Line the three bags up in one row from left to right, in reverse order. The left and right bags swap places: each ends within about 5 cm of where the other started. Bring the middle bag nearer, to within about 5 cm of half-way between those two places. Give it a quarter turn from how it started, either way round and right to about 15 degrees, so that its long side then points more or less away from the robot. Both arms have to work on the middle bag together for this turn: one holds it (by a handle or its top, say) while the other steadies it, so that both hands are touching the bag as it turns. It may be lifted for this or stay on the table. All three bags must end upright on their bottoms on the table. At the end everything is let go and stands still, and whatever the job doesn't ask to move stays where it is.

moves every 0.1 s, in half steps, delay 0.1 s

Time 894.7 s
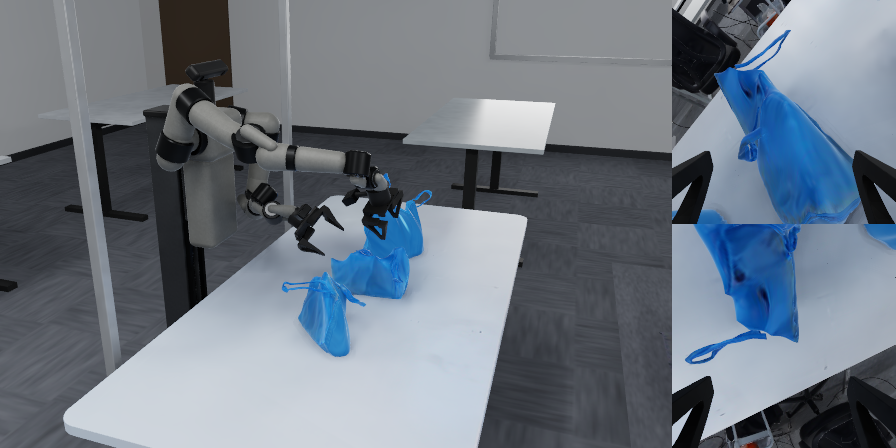C520 R539653655528591531544459580086e448593647 L502670670581542459441563449089e434668760

hold
hold
hold
hold
hold
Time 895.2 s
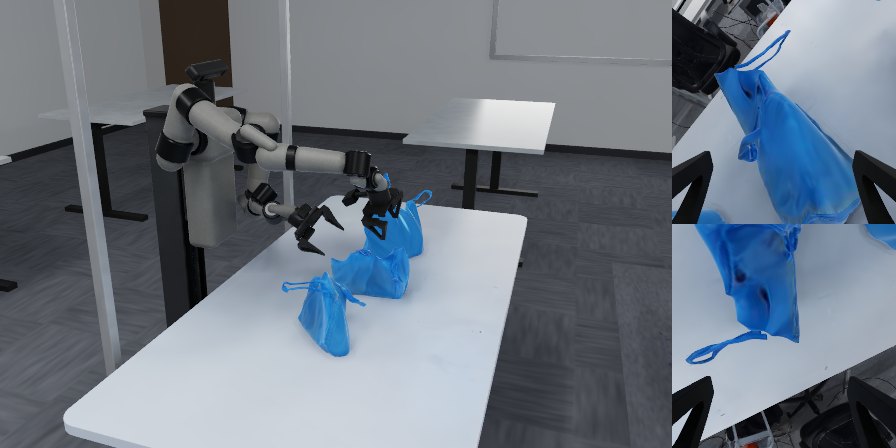C520 R539653654528591531544459580086e448593647 L502670670581542459441563449089e434668760

hold
hold
hold
hold
hold
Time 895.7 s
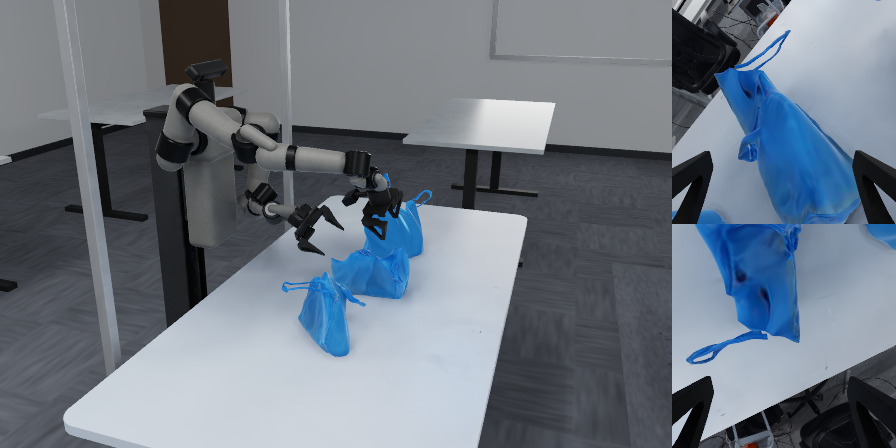C520 R539653654528591531544459580086e448593647 L502670670581542459441563449089e434668760

done
